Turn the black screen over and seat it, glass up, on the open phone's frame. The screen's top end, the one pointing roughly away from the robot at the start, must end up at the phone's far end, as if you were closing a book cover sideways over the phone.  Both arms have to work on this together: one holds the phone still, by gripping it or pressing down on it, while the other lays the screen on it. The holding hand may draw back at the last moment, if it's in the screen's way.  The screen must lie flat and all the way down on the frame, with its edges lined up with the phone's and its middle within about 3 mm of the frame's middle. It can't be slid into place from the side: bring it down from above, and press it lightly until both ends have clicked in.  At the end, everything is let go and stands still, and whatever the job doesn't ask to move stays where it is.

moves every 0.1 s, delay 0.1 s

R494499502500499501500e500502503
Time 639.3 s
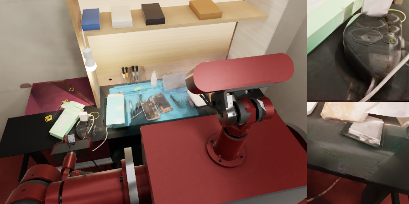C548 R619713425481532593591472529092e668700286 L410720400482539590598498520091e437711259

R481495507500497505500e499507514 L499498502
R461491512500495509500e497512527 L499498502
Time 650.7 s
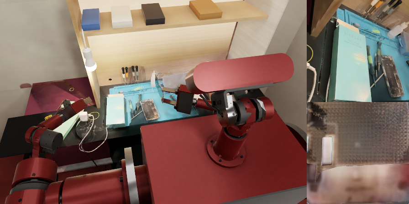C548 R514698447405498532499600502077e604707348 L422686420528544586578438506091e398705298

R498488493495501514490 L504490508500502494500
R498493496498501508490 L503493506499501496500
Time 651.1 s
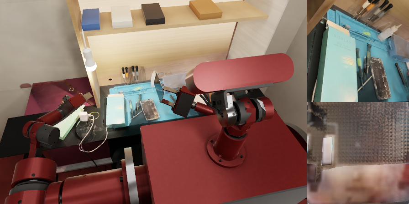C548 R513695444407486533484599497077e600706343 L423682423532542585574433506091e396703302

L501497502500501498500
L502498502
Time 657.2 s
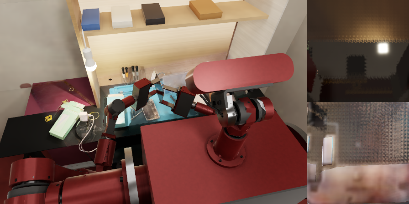C548 R513695444407486533484599496092e600706343 L508694460571513570517401502076e456703332

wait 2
R506501498
R511502496
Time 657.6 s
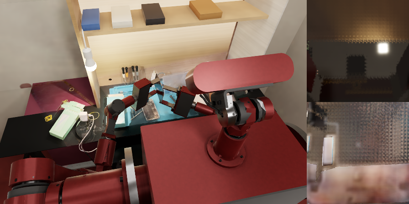C548 R513695444407486533484599497092e600706343 L508694460571513570517401502076e456703332

R512502496 L497498503
R512503496 L494496506
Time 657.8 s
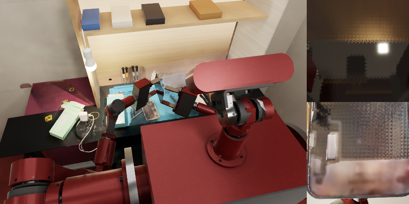C548 R516695444407486533484599497092e601707343 L508694460571513569517401502076e456703333

R511504494500501492500 L493497508498500506490
R509505492500503484500 L492499508496499513490
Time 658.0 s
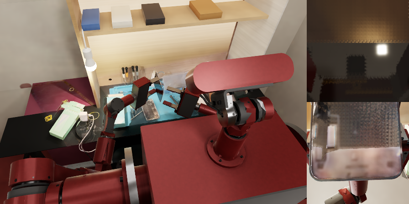C548 R518696443407488533486599496092e603708341 L507694462570515569519402503076e455702334

R507507491501504481500 L491501507497499516490
R506508491502503481500 L491503506497499516490
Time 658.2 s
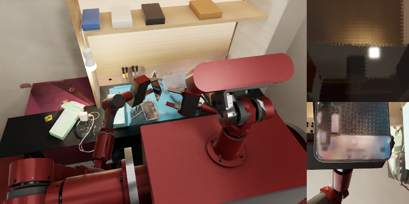C548 R520696441407500536499600496092e607709339 L504695463568525569529405507076e454700337

R505508492503502481500 L491505505496499515490
R503509492504502481500 L493507503496499515490
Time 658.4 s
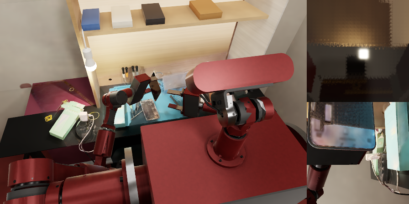C548 R522698439408513538513599498092e609710339 L502696464563535569540409510076e455698340

R501509492504502481500 L493509502497499516490
R499509492504501482500 L494509501497499515490
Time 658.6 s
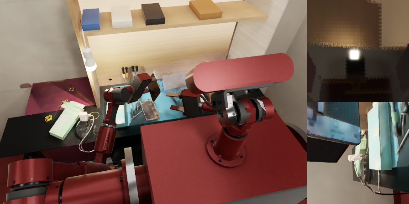C548 R522701437412525540528596500092e611711339 L501698465558545568551415513076e455697343

R497510493506501482500 L495510500496499515490
R496510494506501482500 L496510499496499516490
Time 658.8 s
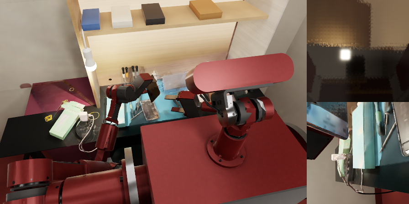C548 R522703435416536542541591503092e611711339 L499700465552553567560422515076e455695345

R495509496507500482500 L496510499496499516490
R494508496508500482500 L496510498496500515490
